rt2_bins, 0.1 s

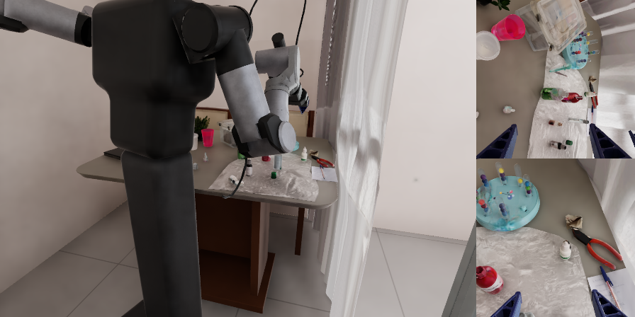R 438 -207 250, 79 15 -59, 19 -98 1, 56. L 250 354 379, 75 -33 -58, 35 -55 76, 58. Camera -519 -638 442, 76 55 -35, 59 -81 0

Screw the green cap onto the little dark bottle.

0 128 128 128 128 128 128 116 128 128 128 101 143 152 113
